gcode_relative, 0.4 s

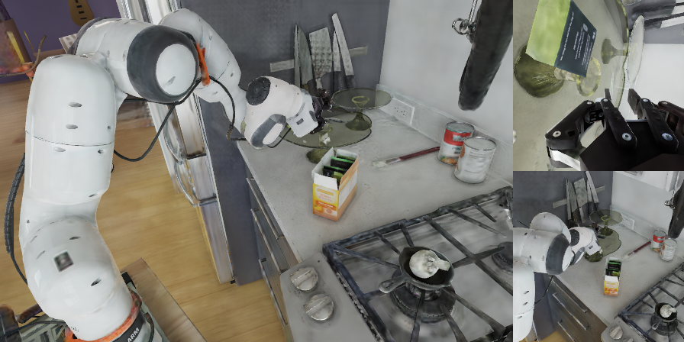R 775 75 154, 86 5 -50, 50 3 87, 30. Camera 38 -491 576, 50 67 -55, 75 -65 -10

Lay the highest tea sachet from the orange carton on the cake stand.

G91 G1 X-14.4 Y-1.1 Z8.5 A0.0 B0.0 C0.0 S29.7
